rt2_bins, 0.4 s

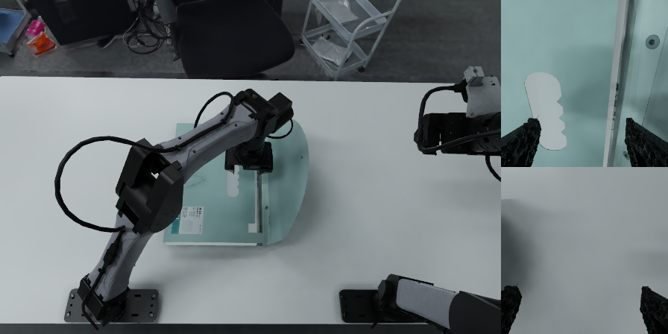R 274 -353 310, 47 0 -88, -1 -100 0, 94. L 321 8 64, -3 7 -100, -2 -100 -7, 68. Camera -33 15 809, 44 -2 -90, 0 -100 2

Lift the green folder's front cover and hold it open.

0 128 128 128 128 128 128 0 128 127 114 128 128 128 71
